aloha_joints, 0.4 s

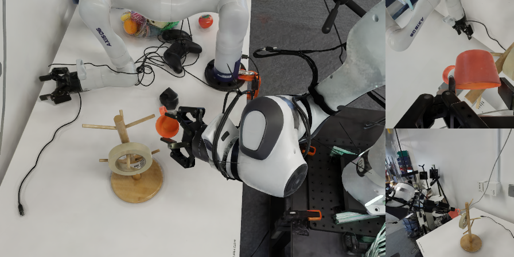R joints 18 -5 -3 -147 -110 134 93, 558 24 339, 78 -49 -40, 9 72 -69, 57. Camera 441 471 1066, 7 -52 -85, -99 -13 0
[0.309, -0.089, -0.046, -2.569, -1.926, 2.345, 1.620, 0.65]

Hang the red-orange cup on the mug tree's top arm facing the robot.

[0.312, -0.044, -0.044, -2.534, -1.943, 2.340, 1.652, 0.18]
